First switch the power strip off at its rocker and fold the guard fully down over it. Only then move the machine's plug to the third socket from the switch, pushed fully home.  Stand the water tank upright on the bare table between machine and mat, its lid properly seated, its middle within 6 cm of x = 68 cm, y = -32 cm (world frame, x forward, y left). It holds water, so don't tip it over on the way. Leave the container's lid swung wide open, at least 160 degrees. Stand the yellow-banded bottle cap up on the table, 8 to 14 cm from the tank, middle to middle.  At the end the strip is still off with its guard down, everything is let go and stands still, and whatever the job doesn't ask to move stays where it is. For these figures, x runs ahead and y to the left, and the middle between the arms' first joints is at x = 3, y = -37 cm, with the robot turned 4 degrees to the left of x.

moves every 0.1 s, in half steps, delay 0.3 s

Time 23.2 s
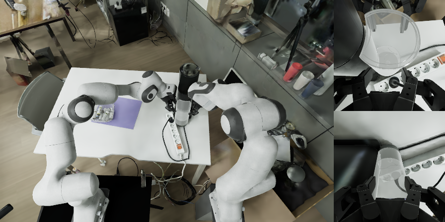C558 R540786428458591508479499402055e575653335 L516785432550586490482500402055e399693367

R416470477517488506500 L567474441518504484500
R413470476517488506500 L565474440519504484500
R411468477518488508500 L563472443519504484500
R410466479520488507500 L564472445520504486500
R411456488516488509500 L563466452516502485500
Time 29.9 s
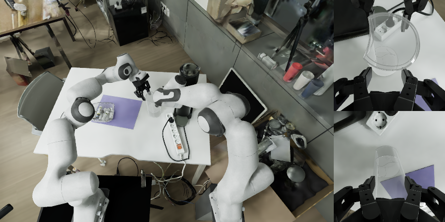C558 R487789445461591517446492416055e556670351 L467790458541585467448492415055e393710372

R457510543509498507500 L551532488500506494500
R457510543509498507500 L551532488500506494500
R457510543509498507500 L551532488500506494500
R457510543509498507500 L551532488500506494500
R457510543509498507500 L551532488500506494500
R470506527513498501500 L539524485508506493500
R481502512517498495500 L525516482515504490500
R490506506517496493500 L514516486514504492500
R495510498510496494500 L501516487512504497500
R503512492506494493500 L493508492508504499500
R515514488504496494500 L486500501507504502500
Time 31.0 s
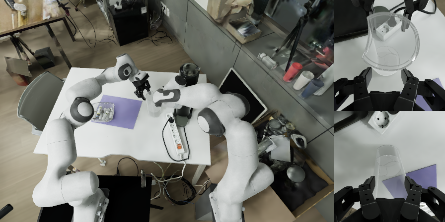C558 R487789446462590520445495417055e556670350 L467791459542585470449495414055e392709372

R526502479504496494500 L475492512507504502500
R531490469502496495500 L463486521506504500500
R539476452497500499460 L459474522509512501500
R547466440493506503460 L458462523509520501500
R549470433485518510460 L471438518514538503500
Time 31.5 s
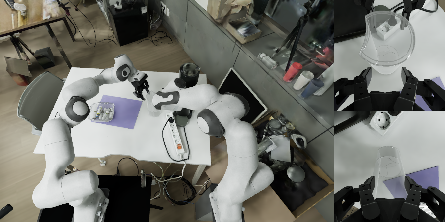C558 R488790445463590522444498417055e556669349 L465789459543586473449498414055e389706371

R547480428476526516460 L484418515519550505500
R545492429471530520475 L505414507524560508490
R541500430469532521486 L520420501527564509490
R538502433468532521500 L545448482528562511491
R535502437468532521500 L561474469527560509500
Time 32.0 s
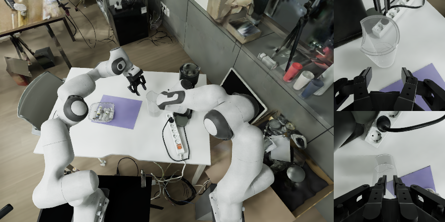C558 R495785436461590520436489424008e561662343 L458778461539587471435503424054e389702370

R533498437468532521500 L583500448528564511500
R532496438469534521499 L598516431528568511500
R532494438470534523499 L607522423530570510500
R531494436468534523499 L613520421532572511500
R531494436468534523499 L613518421534574510500
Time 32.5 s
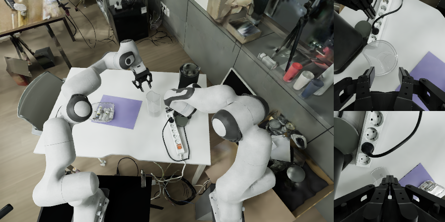C558 R503786425452587512424466445002e567657339 L469766455525593472412511455045e397695368

R532494438468534523499 L611514422534574510500
R530498441470536523499 L608516425533574508500
R530502439469536521499 L606522430533572508500
R528512440468536521499 L588542446530566505500
R526518440468534523499 L574562458527560504500
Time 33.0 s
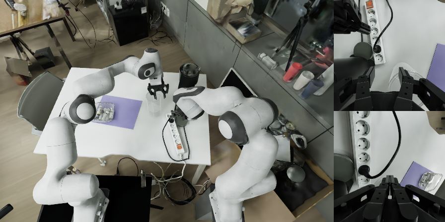C558 R509786414443582508420447472002e571654335 L492767438510597480401510498045e405688364

R521538451474530521499 L547590477523548504500
R519554460479524517499 L526610494520540503500
R508576477487514511499 L511622506517532500500
R499598492495504509499 L507628512513528499500
R491598504498500507499 L510610513510524498500
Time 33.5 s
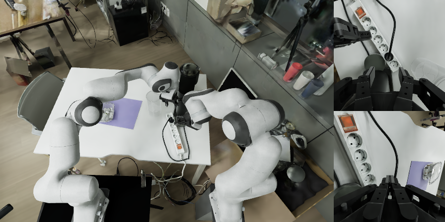C558 R516791404435576508424435502002e574653333 L508775426501600492406504535045e413686362

R488592513 L515592511507520497500
R487568522 L520560512507514495500
R489544528 L521536511507512495500
R490526530 L520520512507510497500
R493514526 L518516512507508497500
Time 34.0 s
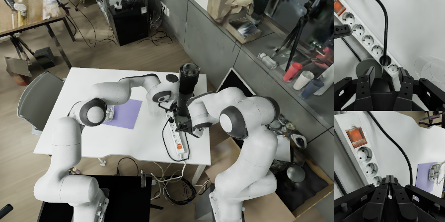C558 R518803398433574507427433509002e574657340 L507793426499600497411500546045e414690363

R494512524 L517516510506508498500
R495514519 L517516510506508498500
R496514512 L516516507504506499500
R498512505 L513514506
R500508500 L509510505
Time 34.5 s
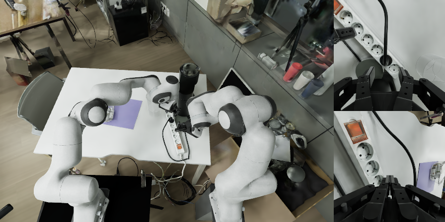C558 R517806401432573508427432509002e574660345 L507794427499600498412500548045e415692364

L505506507
L501500508
R499494498 L500498506
R499492498 L501496504
R499492498 L500498500
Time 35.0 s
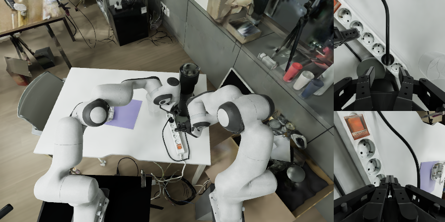C558 R516808402432573508428432508002e574662347 L509796427500600500413500550045e416693364

R499494498
R499494498 L499500496
R499494498 L499500496
R499494498 L499500496
R499494498 L497500497
R499494498 L497500497
R501494497
R501496497
R502498495
